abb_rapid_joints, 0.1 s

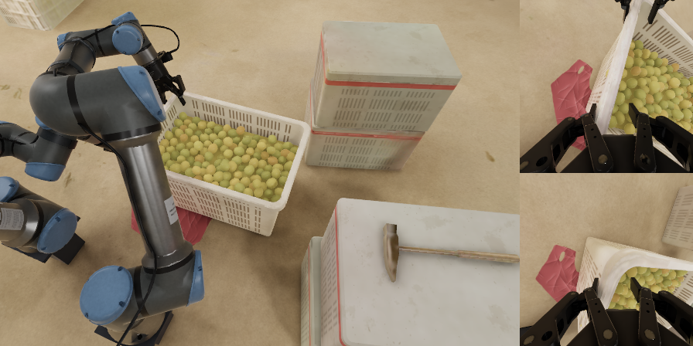R joints -53 -131 -64 -98 73 22, 580 149 282, -1 -47 -89, 52 -76 40, 57. L joints -94 -65 -154 -22 80 -33, 363 93 288, 50 -10 -86, 52 -76 39, 57. Camera 42 -585 1073, 48 32 -82, 56 -83 0
T_ROB_R: MoveAbsJ [-53.1,-130.7,-63.6,-97.7,73.0,21.6], vmax, fine, tool0;
T_ROB_R: g_MoveTo 56.6;
T_ROB_L: MoveAbsJ [-94.4,-65.0,-154.1,-21.6,80.3,-33.3], vmax, fine, tool0;
T_ROB_L: g_MoveTo 56.7;

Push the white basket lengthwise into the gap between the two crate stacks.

T_ROB_R: MoveAbsJ [-53.5,-130.2,-63.9,-98.0,72.6,21.5], vmax, fine, tool0;
T_ROB_R: g_MoveTo 56.4;
T_ROB_L: MoveAbsJ [-95.0,-65.2,-153.9,-21.0,80.0,-33.8], vmax, fine, tool0;
T_ROB_L: g_MoveTo 56.2;
